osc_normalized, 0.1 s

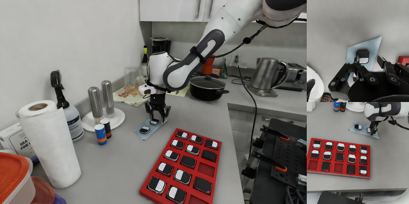R 642 139 26, -3 2 -100, -97 -23 3, 56. Camera 248 645 483, 56 -67 -48, -76 -65 2

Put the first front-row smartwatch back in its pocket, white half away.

[0.000, 0.000, 0.000, 0.000, 0.000, 0.000, -0.27]
